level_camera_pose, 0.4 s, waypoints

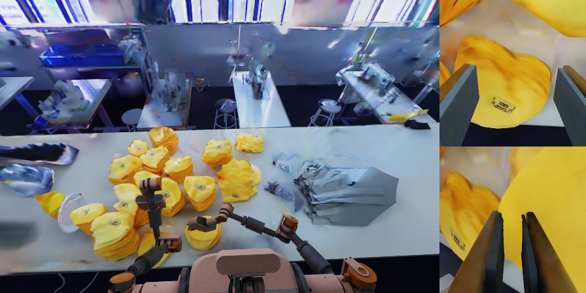R -174 1242 439, -67 74 7, 74 67 -4, 8. L -371 1128 497, -1 100 -2, 100 1 8, 43. Camera 1349, 0 74 67, 100 0 0
R456810360433574507574567496008 L407782374499600498600501508043

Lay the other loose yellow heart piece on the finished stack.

R457810360433574507574567496042 L407782374499600498600501508042
